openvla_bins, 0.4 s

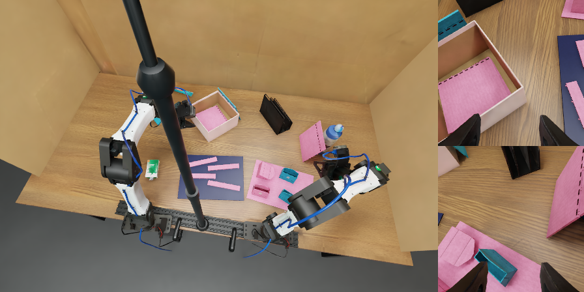R 405 69 888, -33 -31 89, 94 -6 33, 43. L -114 -109 963, 74 18 65, 4 95 -30, 45. Camera 1003, 1 -46 -89

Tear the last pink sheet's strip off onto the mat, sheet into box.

160 120 135 128 133 159 116 120 137 124 123 154 130 119
